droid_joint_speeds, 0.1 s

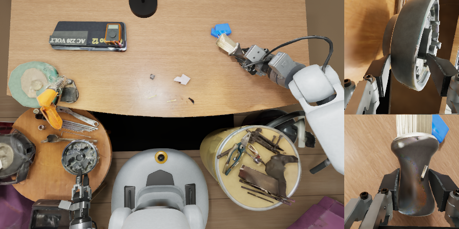R joints -36 31 -11 86 17 -21 -31, 584 -325 226, 59 30 -75, 75 -56 37, 37. L joints 128 -65 -19 -99 -124 -21 38, 111 324 104, 86 19 -47, 46 10 88, 47. Camera 306 -21 871, 7 -5 -100, -1 -100 5

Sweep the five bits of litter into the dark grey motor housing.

[0.24, 0.24, -0.37, 0.05, -0.79, 0.44, 0.08, 1.00, -0.09, 0.35, 0.15, -0.05, 0.33, 0.08, -0.18, 0.97]
